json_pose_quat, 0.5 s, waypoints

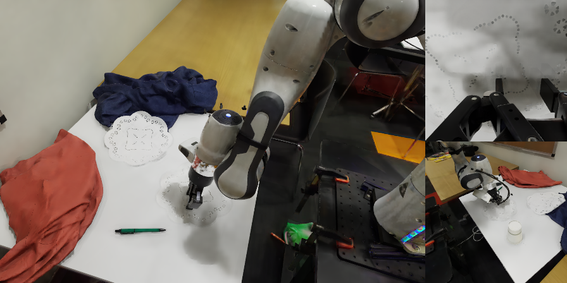R 563 41 21, 21 8 -97, -33 94 1, 48. Camera 409 514 747, 16 -71 -68, -95 -29 9
{"arm": {"position": [0.563, 0.041, 0.021], "rotation": [0.113, -0.166, 0.979, 0.024], "gripper": 0.048}}

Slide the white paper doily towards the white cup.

{"arm": {"position": [0.563, 0.120, 0.037], "rotation": [0.053, -0.087, 0.995, 0.006]}}
